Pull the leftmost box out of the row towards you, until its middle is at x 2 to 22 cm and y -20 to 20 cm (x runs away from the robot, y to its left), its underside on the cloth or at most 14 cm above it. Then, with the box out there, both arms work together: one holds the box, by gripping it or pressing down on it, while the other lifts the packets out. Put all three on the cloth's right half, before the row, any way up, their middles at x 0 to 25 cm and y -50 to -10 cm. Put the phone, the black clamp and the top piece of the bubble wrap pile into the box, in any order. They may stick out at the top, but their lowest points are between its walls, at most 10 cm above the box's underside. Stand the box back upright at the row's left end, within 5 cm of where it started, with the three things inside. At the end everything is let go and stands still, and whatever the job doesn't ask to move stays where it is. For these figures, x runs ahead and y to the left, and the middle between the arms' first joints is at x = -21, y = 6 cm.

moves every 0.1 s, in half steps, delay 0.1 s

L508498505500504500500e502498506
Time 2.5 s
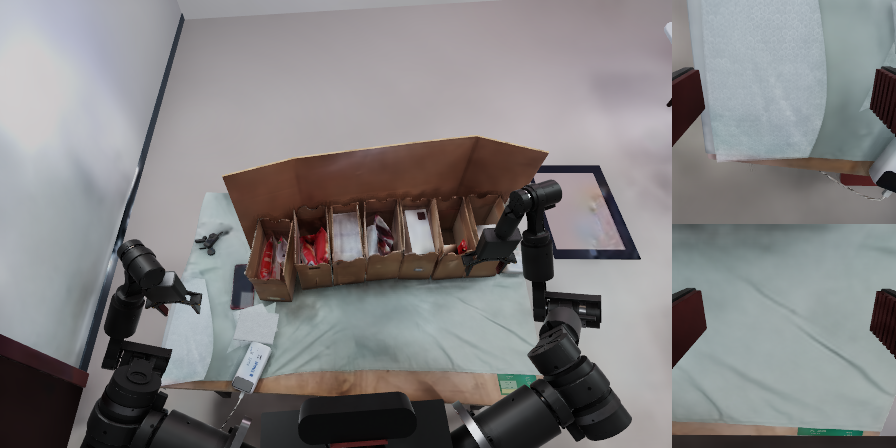C557 R609789391502600497600499505087e636756348 L381787357499600499600501507087e359758318

L529492520502518498500e505488518
L557484538504538496500e511478539
L584474551506552496500e518464556
L606466556506564496500e525450570
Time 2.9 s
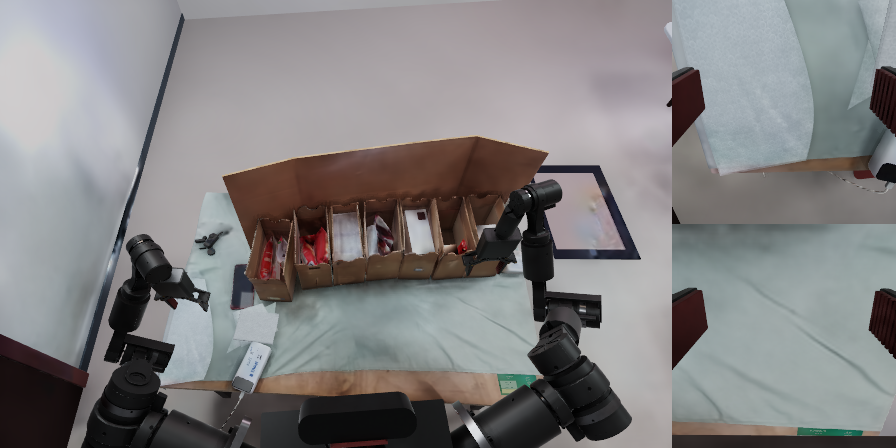C557 R609789391502600497600499505087e636756348 L392785363501600500598499482087e361754325

L620460555504574498500e530436579
L627456550504580500500e534422583
L625452544504580500500e536412579
L620452533504578502500e536402575
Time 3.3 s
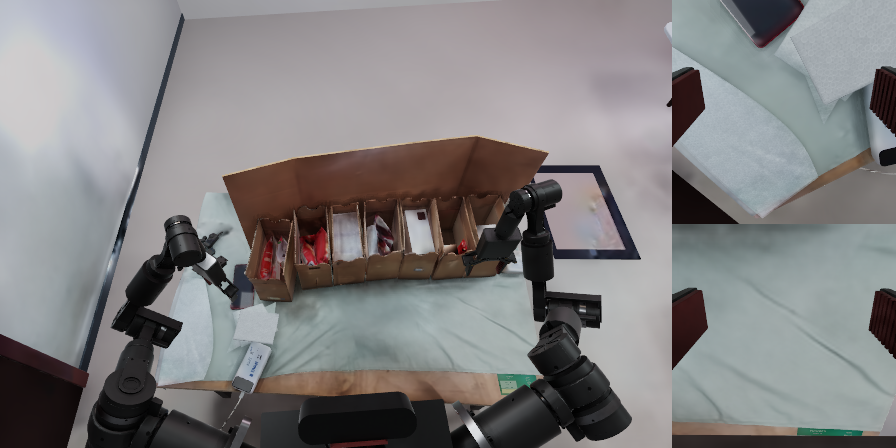C557 R609789391502600497600499505087e636756348 L414778371502600501577499436087e367742338

L610452526502574502500e537394567
L597452521502568504500e538390557
L583454518502558504500e535390547
L569456517500550504500e531394534
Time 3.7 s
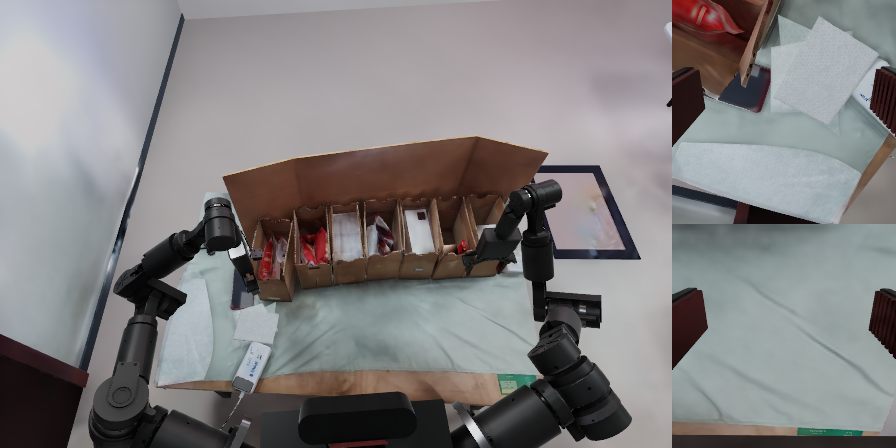C557 R609789391502600497600499505087e636756348 L436769375501600500533500406087e374722351

L557458518500542502500e528402524
L545462519500532500500e523414516
L535468519502524500500e517430509
L525476516502516500500e512448505
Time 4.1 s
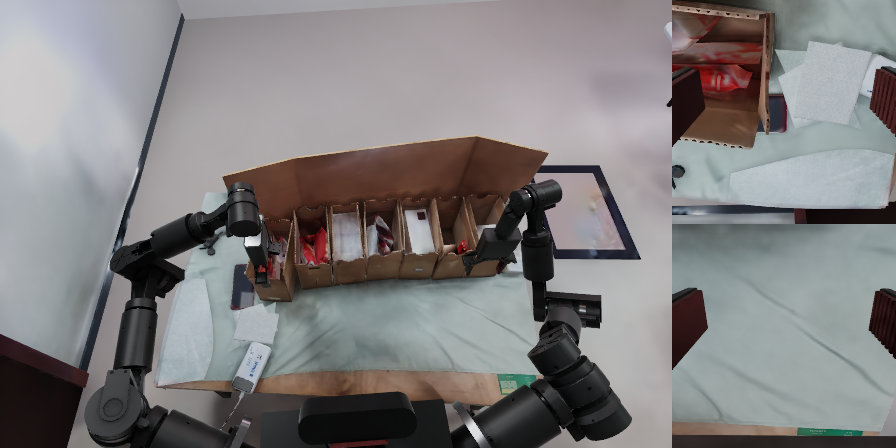C557 R609789391502600497600499505087e636756348 L448761379499600499501499400087e380703356

L513484509502510500500e506468502
L504492506e500488500
hold
hold
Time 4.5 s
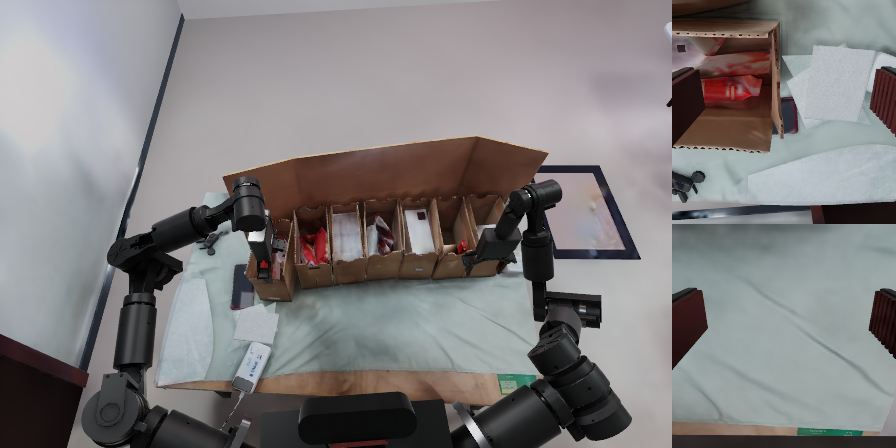C557 R609789391502600497600499505087e636756348 L450759380499600500497500400087e381698356

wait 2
L503550510500496498500e494524498
L506662523500492500500e485576491
L497748516498492502500e477616480
L488716495e478600478
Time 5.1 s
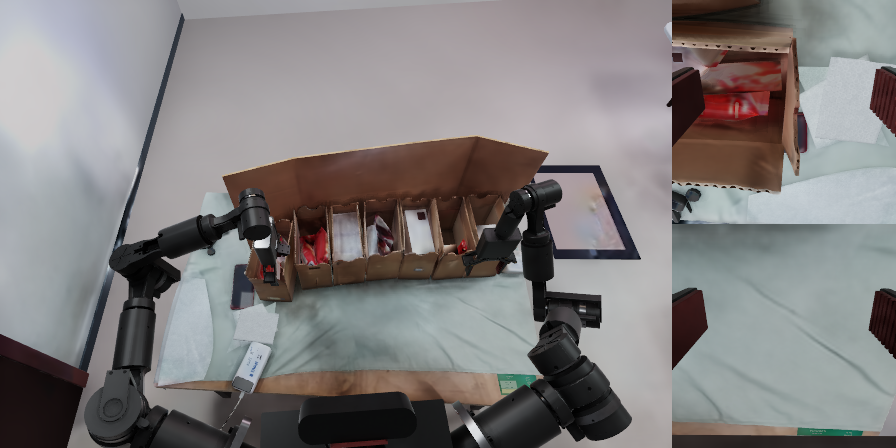C557 R609789391502600497600499505087e636756348 L451778384500600501501501400087e379705355

L489604487e487548487
L496524496
hold
hold
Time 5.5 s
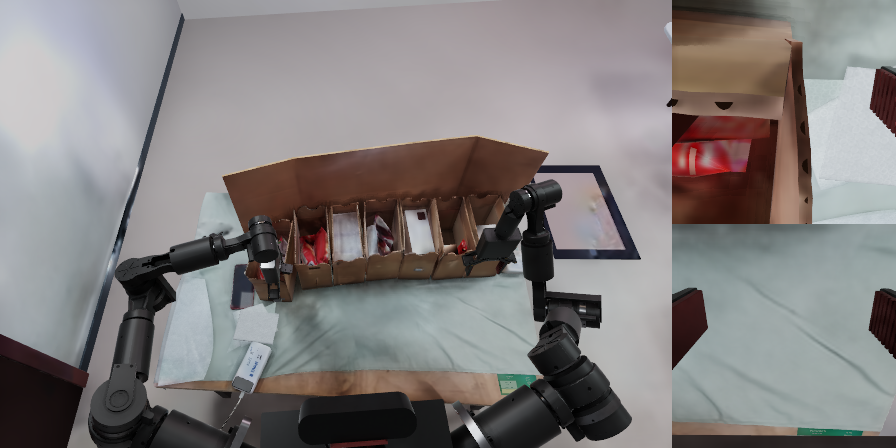C557 R609789391502600497600499505087e636756348 L449799383499600499502499400087e377716353

hold
R500500500500500500460 L502500500500500500460
R500500500500500500460 L502500500500500500460
R500500500500500500460 L500500500500500500460
R500500500500500500462 L500500500500500500460
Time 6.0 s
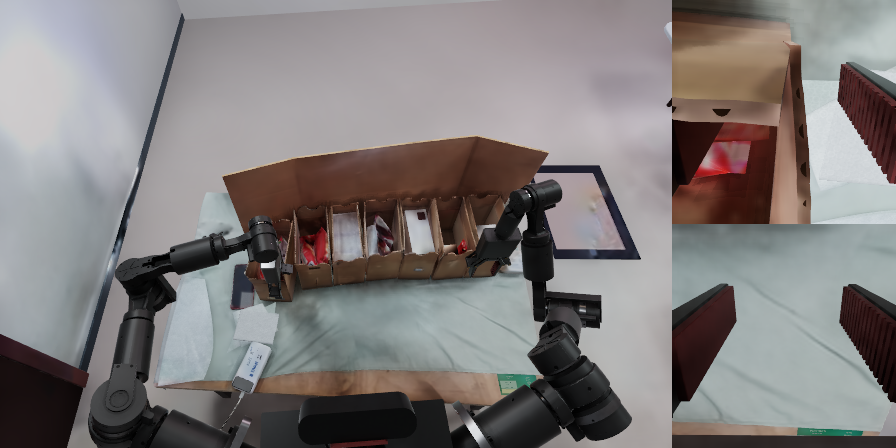C557 R608789391502600497600499505050e636756348 L449799382499600499502499400049e377716353

R500500500500500500481 L500500500500500500462
R500500500500500500494 L500500500500500500475
L500500498500500500493
L500500500500498500495
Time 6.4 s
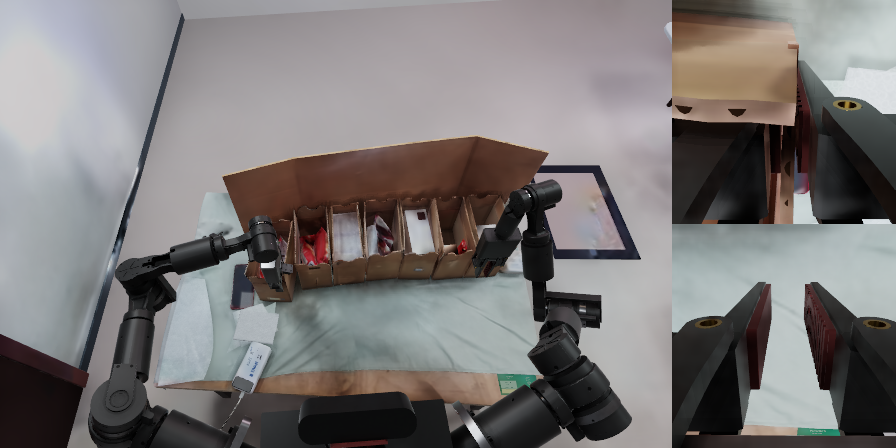C557 R608789391502600497600499505019e636756348 L449799383499600499501499400006e377716353

L500500500500500500495
L500500500500500500495
R500484500 L498488498
R500468500 L498476498
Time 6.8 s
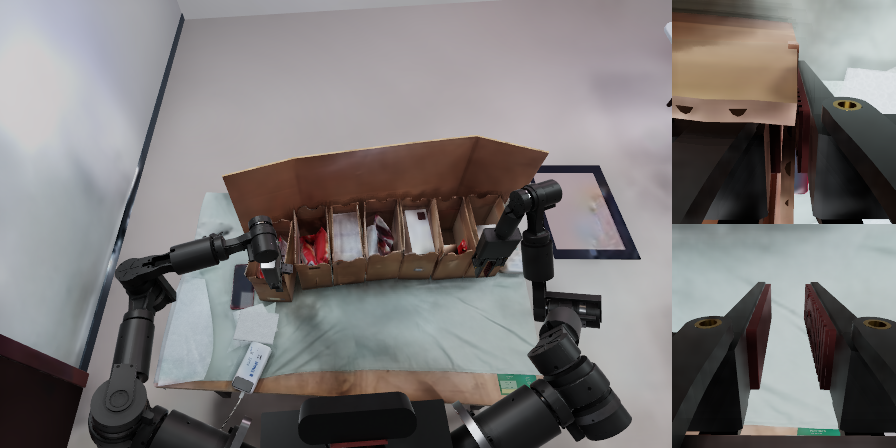C557 R608788390502600497600499505019e636754350 L450799382499600499501499400006e377715353

R500438502 L498450496
R500414502e515436545 L498430496
R500442504e528448530 L500452498e498480504
R502466502 L500472500
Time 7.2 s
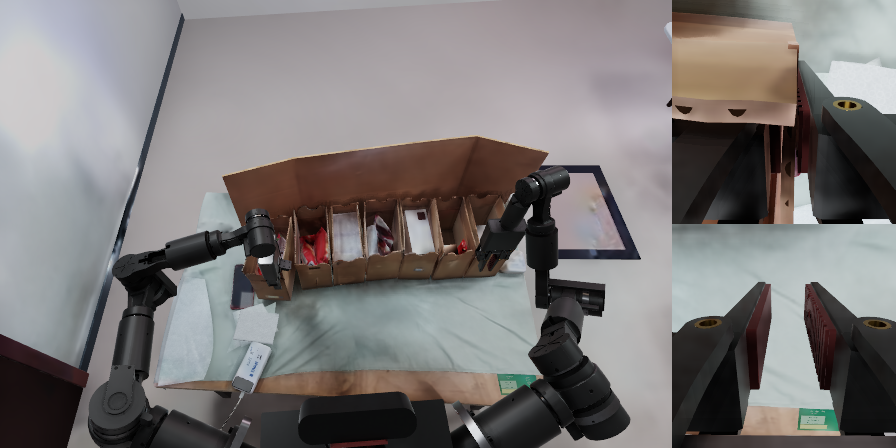C557 R608776391501600498600499504019e637748355 L449789381499600499501499400006e377712353

R502484500e517478507 L500486500e498494500
R500476500 L500480500
R502484500 L498486500
R500492502 L500494502
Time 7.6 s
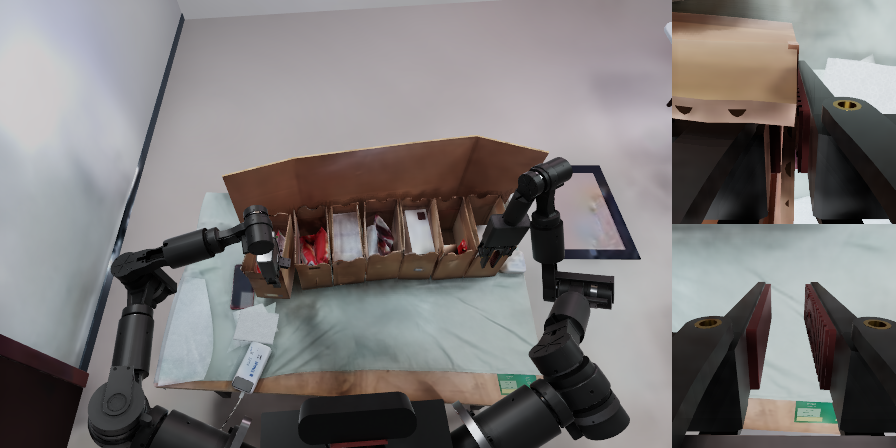C557 R608771391501600498600499505019e640743357 L449786381499600499501499400006e377710354

hold
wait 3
R492502497500496500500 L501498488
R484502497500494500500 L504498476
R486500497 L504498480500498500495
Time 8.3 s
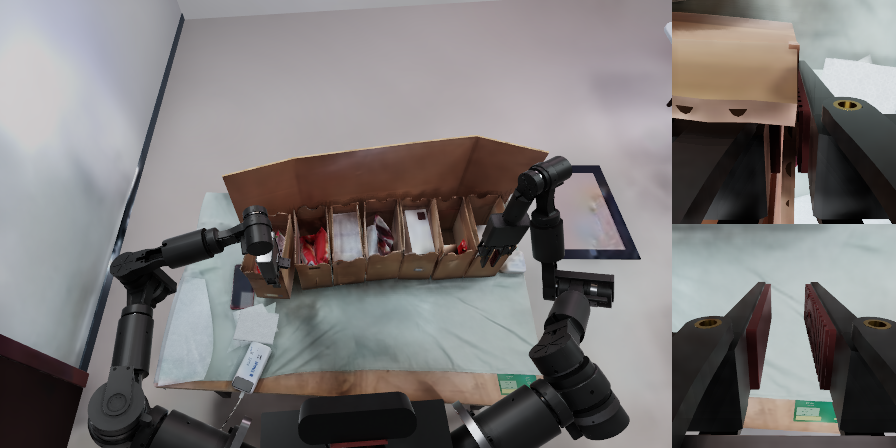C557 R607771391502600498600499507019e640742358 L450785379499600499502499400006e377710354

R486500497500494502500e524482500 L504500480
R482500497500492502500e532476500 L504500474
R482500495500490500500 L504498470500498500495
R480500495500492500500 L504498472
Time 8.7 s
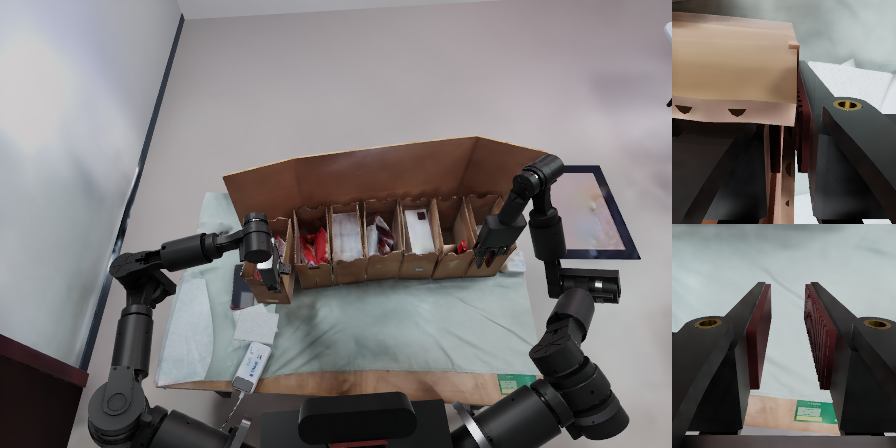C557 R604771390501600498599499511019e643739358 L450785374499600499503499400006e376711354

R478500496500492502500e516482503 L504498472
R478500496500492502500e524476502 L504500470500498500495
R490500497500494500500 L502500480
R488500497500494500500 L502500480
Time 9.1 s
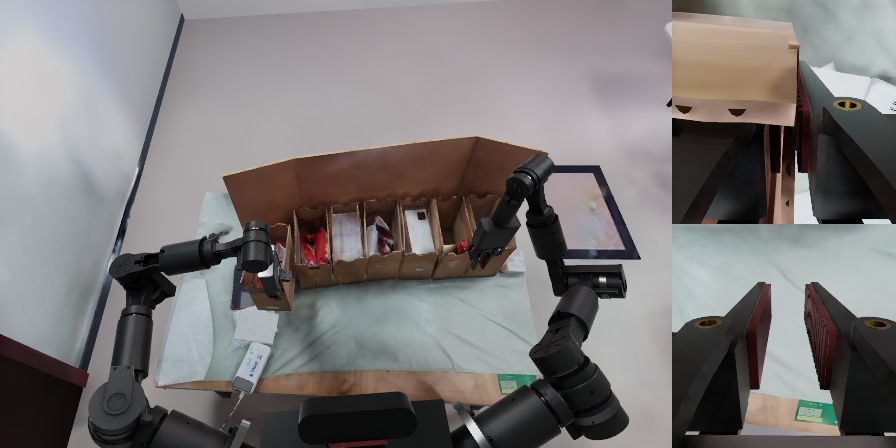C557 R600772389500600497599500517019e645736359 L451785369500600499505499400006e376711353

R480500496502492502500e516478503 L504498476
R476500496502492502500e522470504 L504498470500498500495
R482500497500490500500 L504498470
R480500496500490500500 L504498470
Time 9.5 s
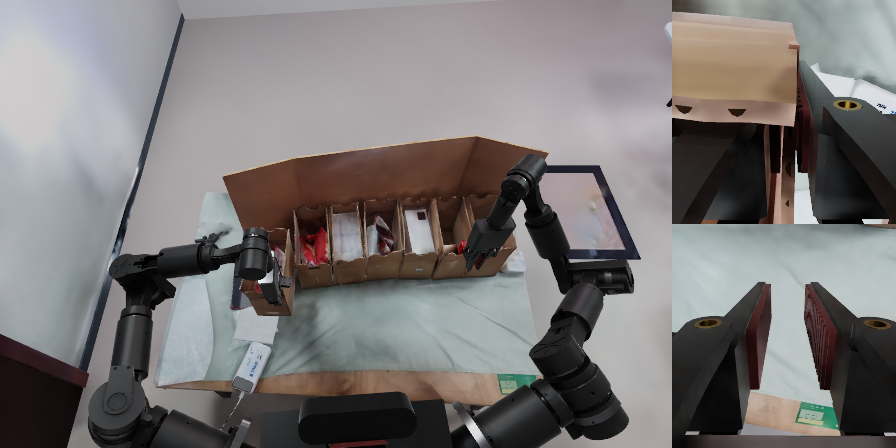C557 R596772388499600498598501522019e647733359 L452784363499600500507500400006e376712353

R476500496500492502500 L506498472500498500495
R478500496500492502500e512476505 L504500474
R480500496500492502500e516472503 L504500474
R482500497500492500500 L504498472500498500495
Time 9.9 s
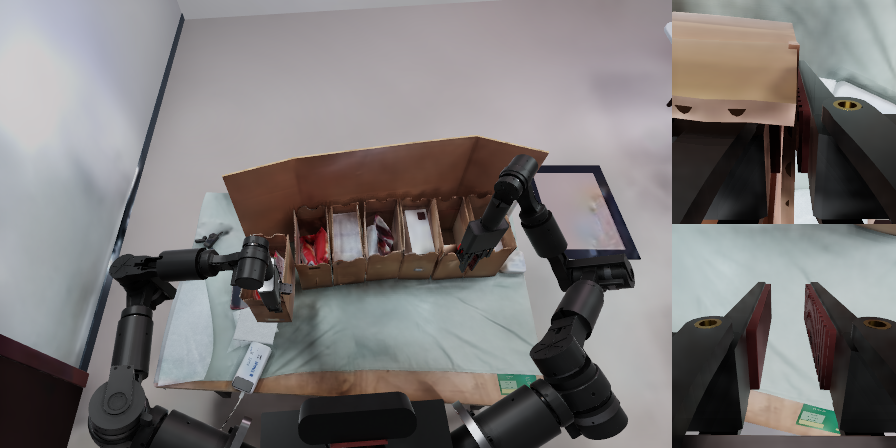C557 R592772387498600498596502527019e646731360 L452784359499600500508500400006e376712353

R478500496500492500500 L504498470
R476500496500490502500 L504498470
R476500494500490502500e502486504 L506498470500498500495e508518499
R476500494500492502500e504482504 L506500470e510520499
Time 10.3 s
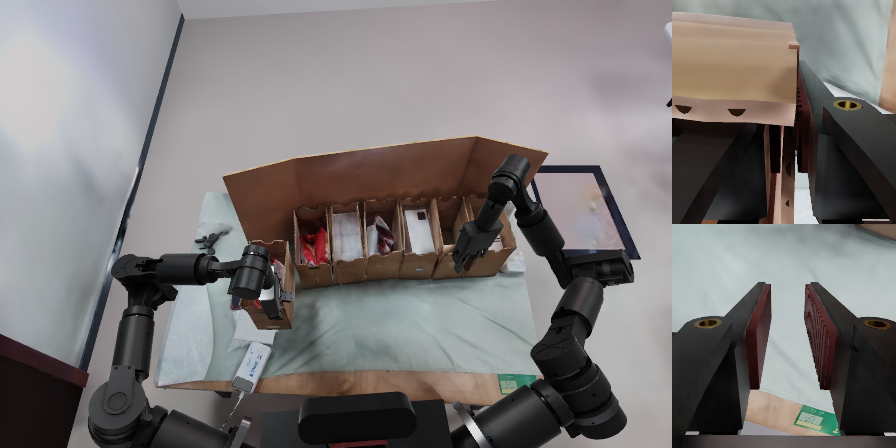C557 R587772386497600497594503534019e645729361 L454783352499600500510500401006e377713353

R482500497502494500500 L506500472
R484500497502494500500 L504500476500498500495
R484500497500494502500 L504500476
R482500499500494502500 L504498478
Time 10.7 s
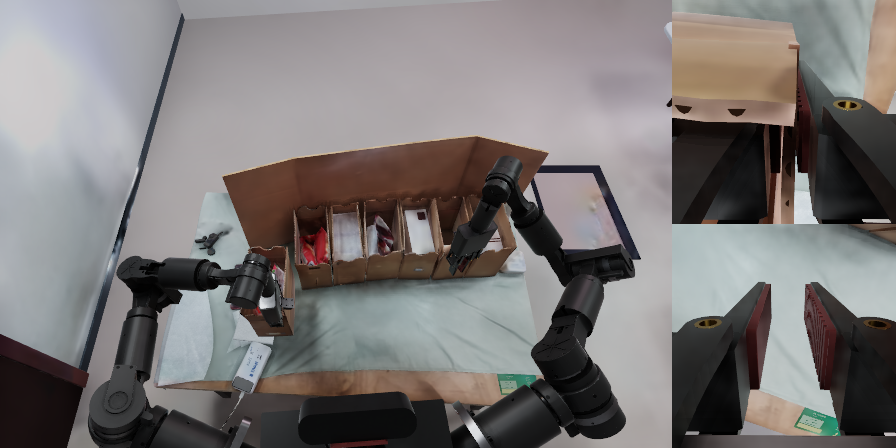C557 R584772385497600498593503538019e645727362 L454784348499600500512500401006e379715354

R484500499500494502500 L504498480
R486500497e500490504 L501498482e508518499
R488500497500496500500e502488504 L501500484500498500495e508520497
R490500499 L505500486
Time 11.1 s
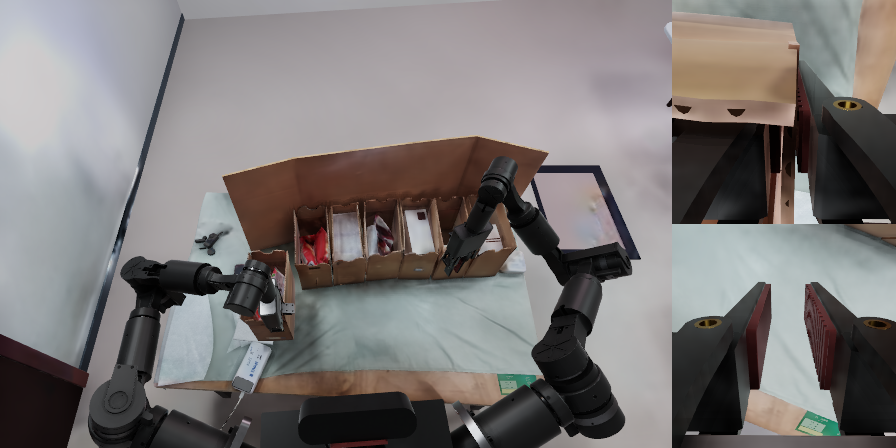C557 R581772385496600498591504541019e643727363 L455783344499600500512500401006e381716354

R490500499500496500500 L503500486
R492500499 L501500488
R492500497500496502500 L501500488
R492500499 L501498490
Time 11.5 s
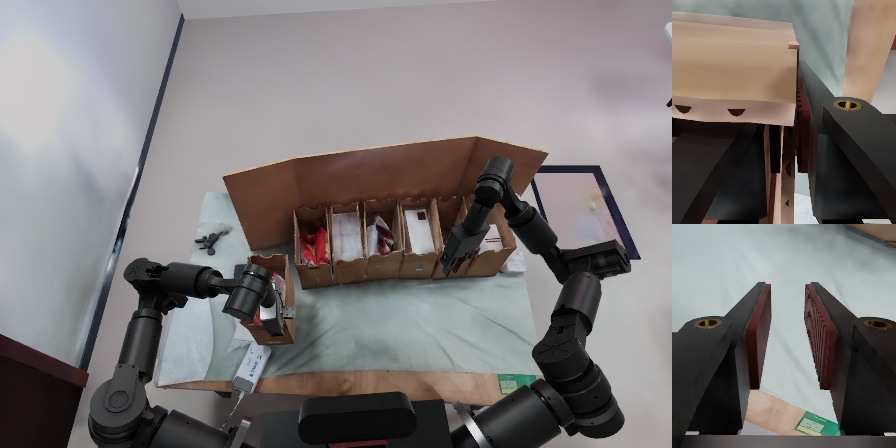C557 R579772385496600497590504544019e643726363 L455783341499600500513500401006e382718354

R494500500 L501500490e508518497
R496500500 L500500494e508522497
R496500498500498500500 L503500492
R494500498 L503500492
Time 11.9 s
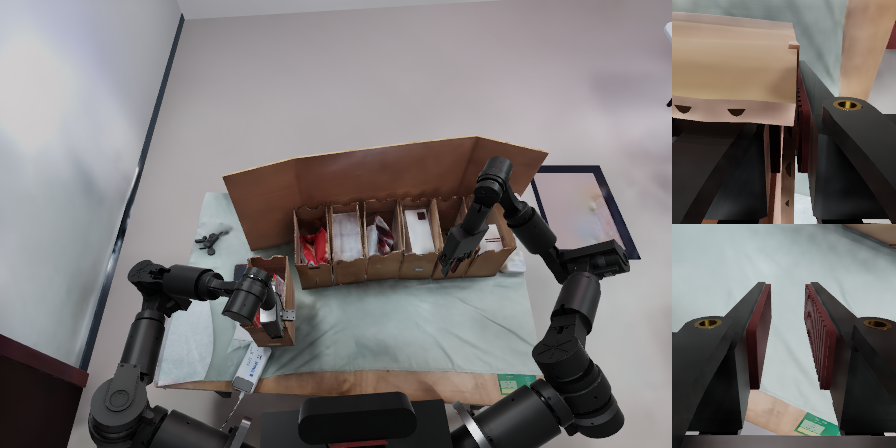C557 R578772385496600497590505544019e642726364 L456783340499600500512500401006e383720353

R494500500 L502500494500498500495
R496500500500498500500e504492500 L500500496
Re506490500 L500500496
R498500500 L500500494e506518496
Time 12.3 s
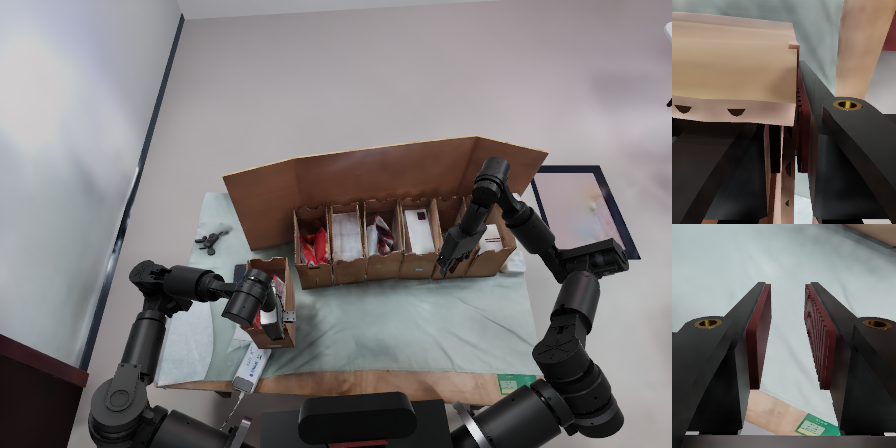C557 R577772384496600497589505545019e642726364 L456783339499600500514500401006e384721353

R496500500 L500500494e506520494
R496500500500498500500 L502500494
R496500500 L500500494
R496500500 L500500494
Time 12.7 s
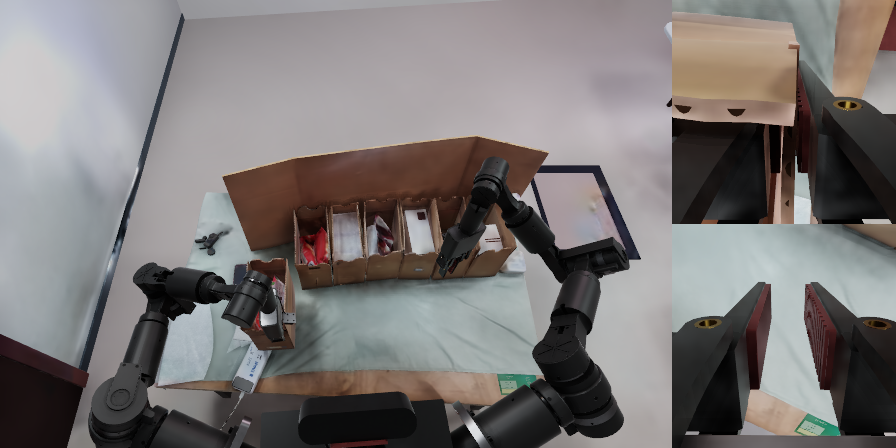C557 R577772384496600497589505546019e642726364 L456783338499600500513500401006e385723353

R496500500500498500500 L500500494
R496500500 L500498494e506516496
R496500500 L500500496e506518494
L502500496
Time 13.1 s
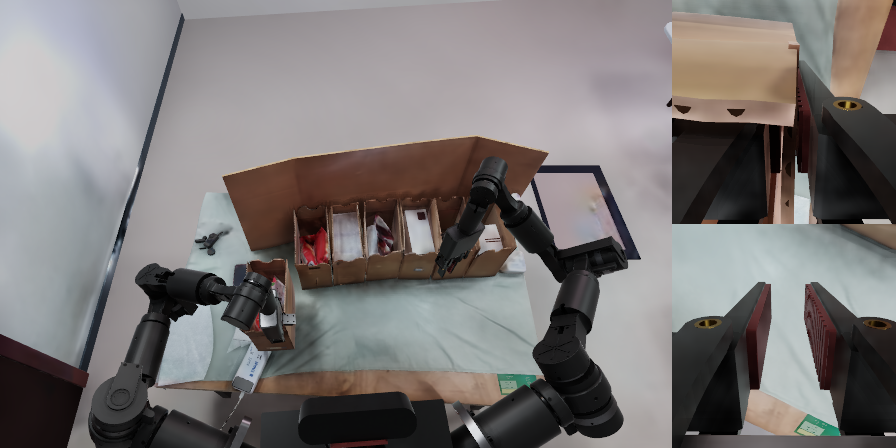C557 R576772384496600497588505547019e641725364 L456783337499600500513500401006e386724353

hold
hold
hold
L514504497498502500495e508498503
L557512486494508500495e541486509
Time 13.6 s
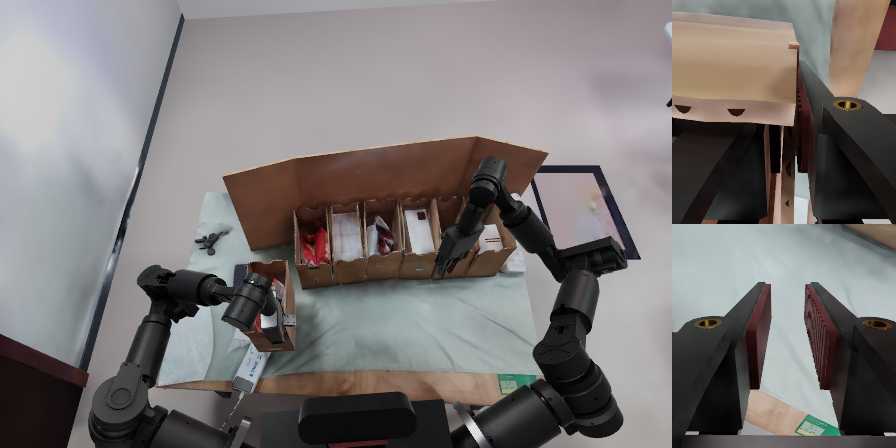C557 R576772384496600497588505547019e641725365 L457783336499600500513500401006e390723353

L608524476490518499495e583470516
L645534471492524499495e617454517
L656542476496522500495e636442508
L656546486502522500495e639436496
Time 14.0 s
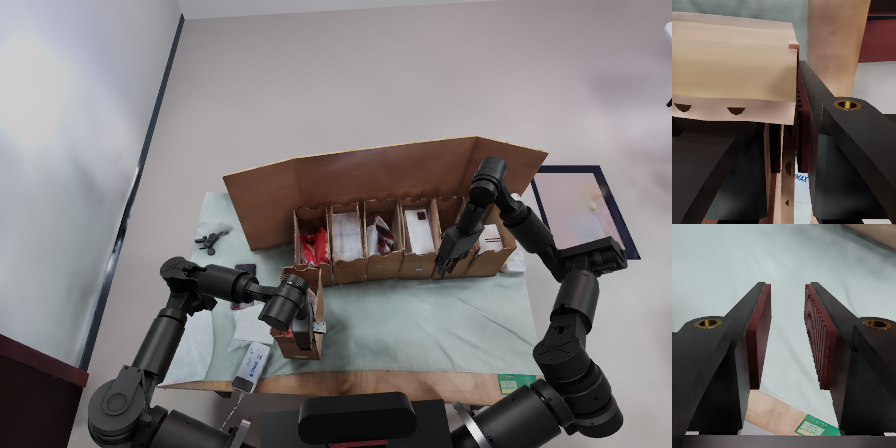C557 R576772384496600497588505547019e641725365 L484790331500600493499493400006e408716355

L638544500508518501495e627438486
L610536510512514499495e604448480
L567522513510508499495e563468485
L526508506e527486492
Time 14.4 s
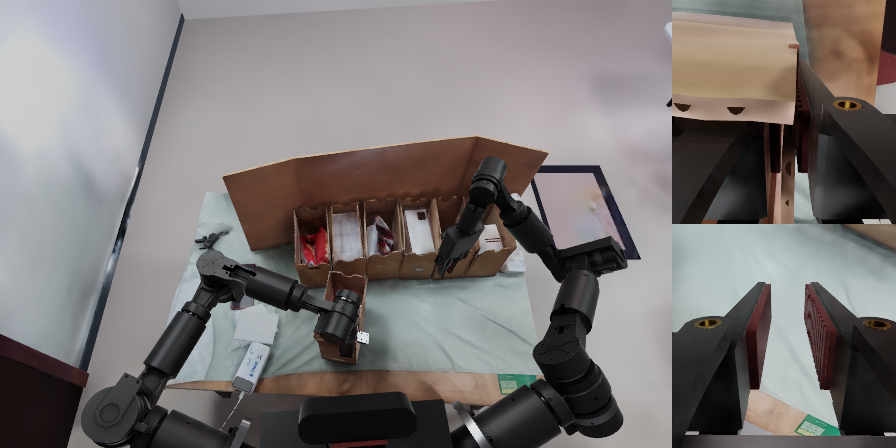C557 R576772384496600497588505547019e641725365 L506798332500600499487499401006e427707353

L506502500
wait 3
L500502500
L500504500
L500504500
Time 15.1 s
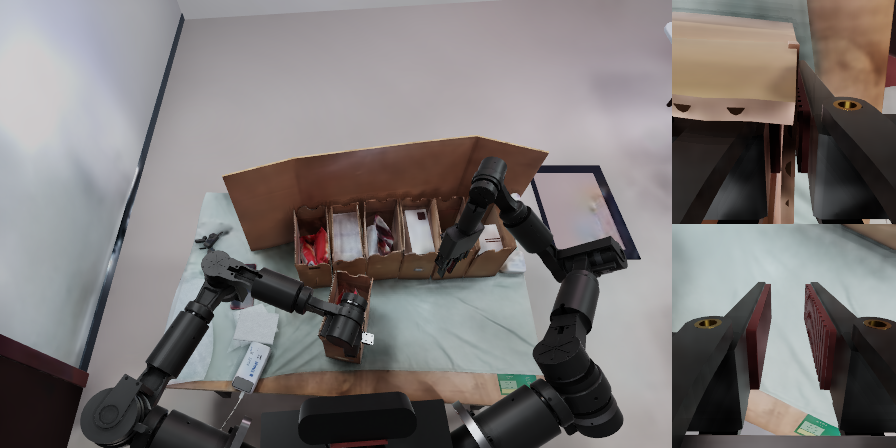C557 R576772384496600497588505547019e641725365 L506798332499600500487500401006e430706352

hold
L500504500
L500504500
L500506500
L500506500
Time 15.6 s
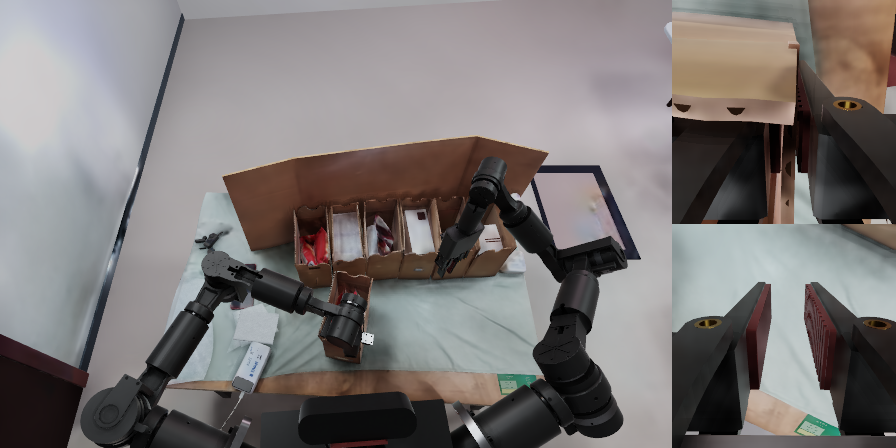C557 R576772384496600497588505547020e641725365 L506799332499600500488500401006e430706352

L500506500
L500506500
L500500500
hold
hold
L500498500
L498496500
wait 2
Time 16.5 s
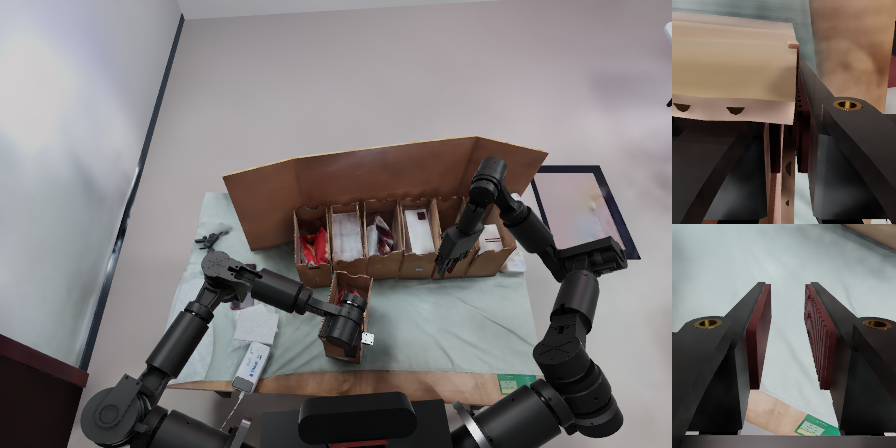C557 R576772384496600497588505547020e640726365 L506799332500600500488500401006e430707352

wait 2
R488500497500502502500e496502502
R450498492493508508500e473502508
R403496485485514511500e440500520
R360492473479520512500e408494527
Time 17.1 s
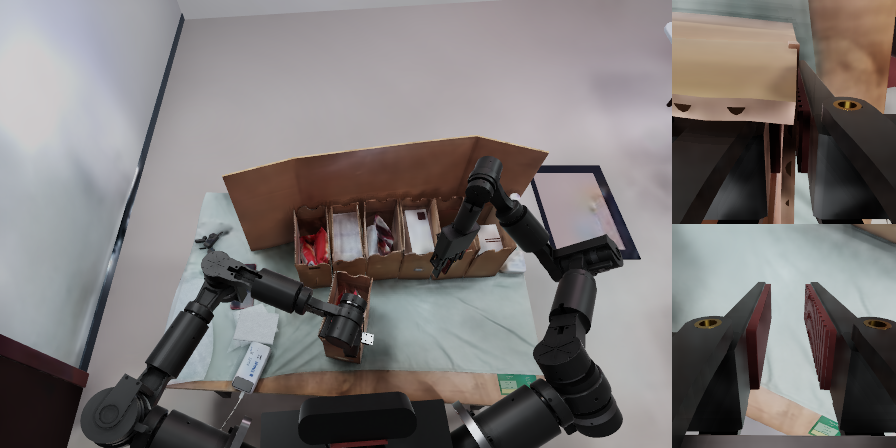C557 R566772383492599493591511541020e633725367 L506799332500600500488500401006e430707352

R332488461475524510500e383484531
R319484448476524502500e364468528
R318482438478524494500e352452521
R330484435487526487500e349436511
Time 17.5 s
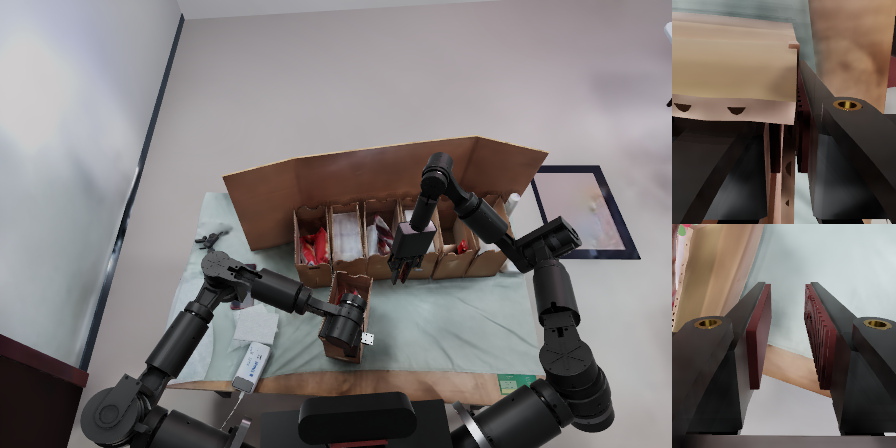C557 R531770373486597478597518518020e610719371 L506799332500600500488500401006e430707352

R352490439495526482500e358428497
R380494449502522480500e371426486
R409496463507520481500e393430480
R436498475509518483500e419444478
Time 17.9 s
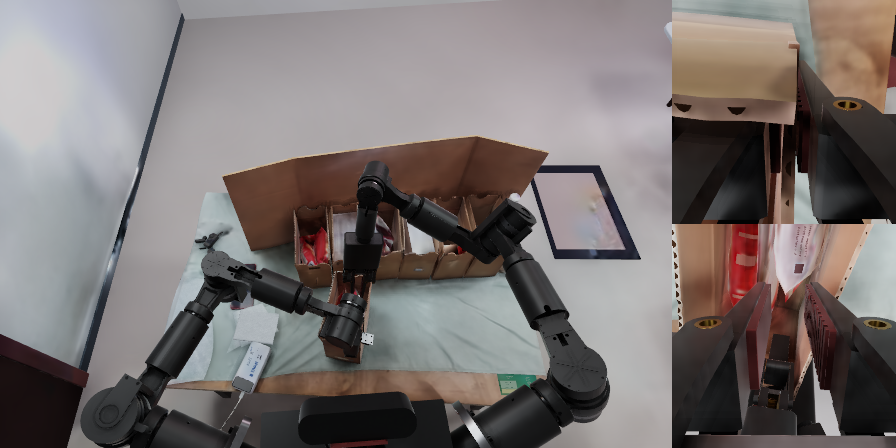C557 R506769363496598479600504498020e586707370 L506799332500600500488500401006e430707352

R463498487509510491500e451464484
R484498495e482486495
hold
hold
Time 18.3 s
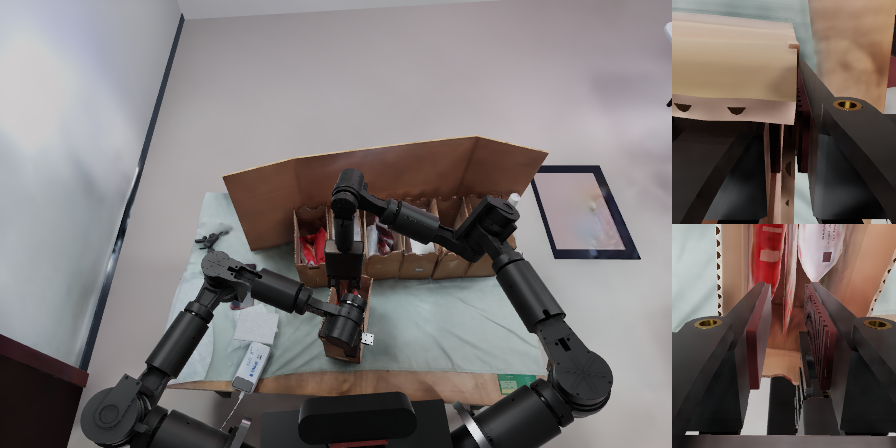C557 R501768361499598483600500494020e578703368 L506799332500600500488500401006e430707352

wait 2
R498558498e506532500
R499664486e520588496
R508690475e525602492
R512608479e515558493
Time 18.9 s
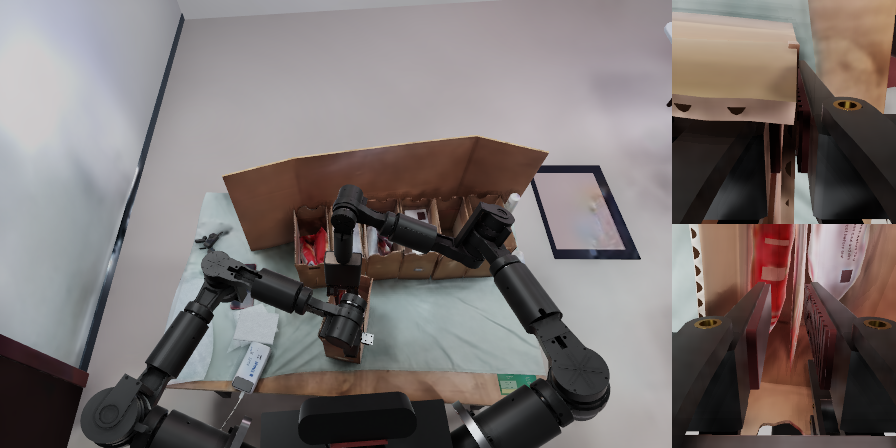C557 R501788361498599484600500493020e580710368 L506799332500600500488500401006e430707352

R503526490
hold
hold
hold
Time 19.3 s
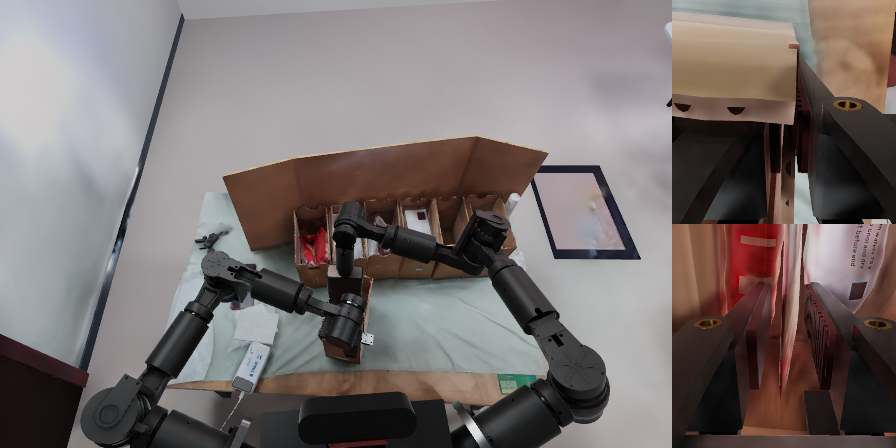C557 R502796359499599483600500493020e581716367 L506799332500600500487500401006e430707352

hold
R500500500500500500480
R500500500500500500480
R500500500500500500488
hold
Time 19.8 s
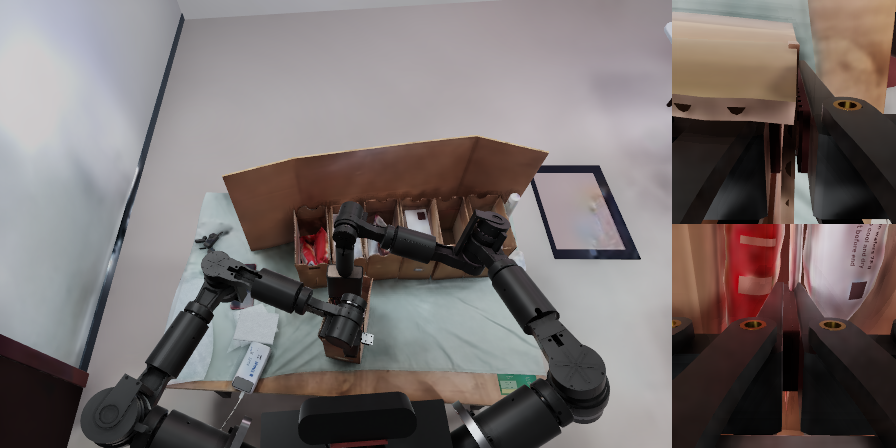C557 R502796359499599483600500493000e581716367 L506799332500600500487500401006e430707352

hold
hold
R500482500
R500466502
R500430502
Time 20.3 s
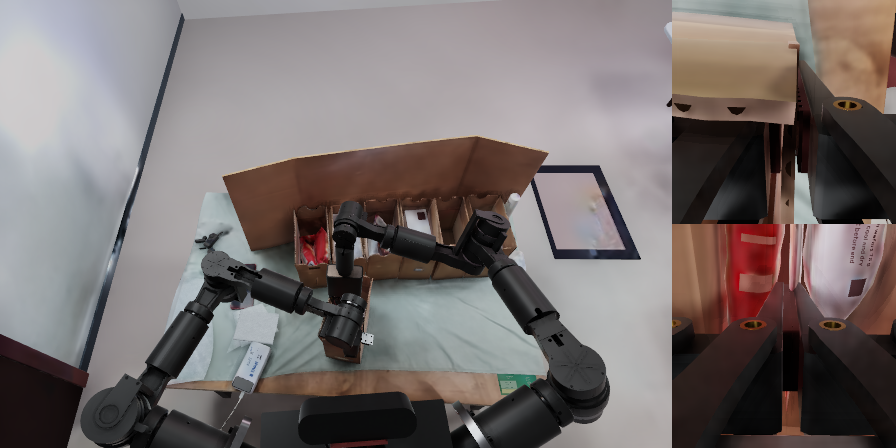C557 R502794359499599483600500493000e581715367 L506799332500600500488500401006e430707352

R500402502
R498388504
R498386504
R498386504
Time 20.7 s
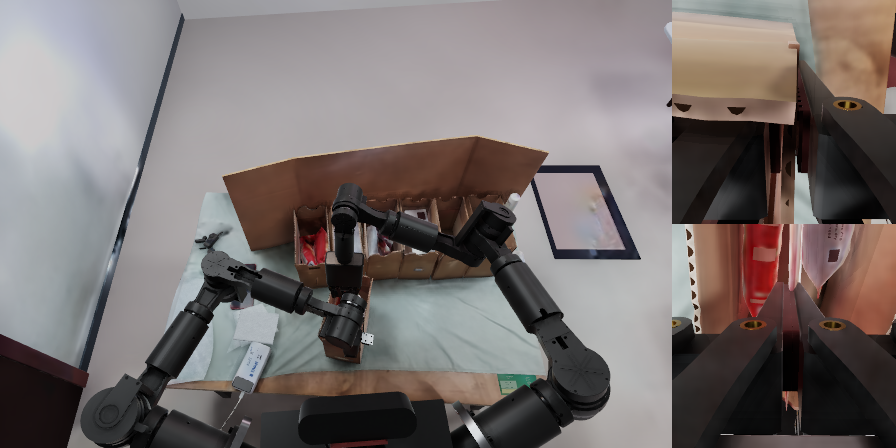C557 R502775359499599483600500494000e579706368 L506799332500600500488500401006e430707352

R498386504
R499388512
R500392520
R508410551
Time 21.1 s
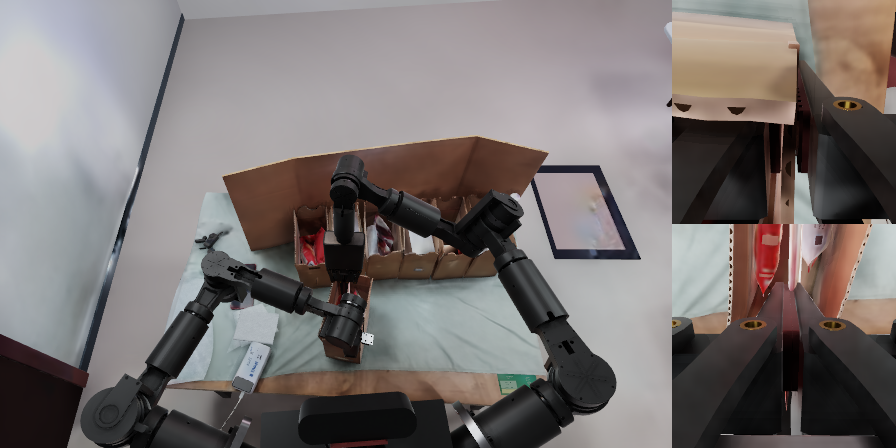C557 R502750361499599483600500493000e576692367 L506799332500600500488500401006e430707352

R514426579
R540432559
R562430527
R576432500
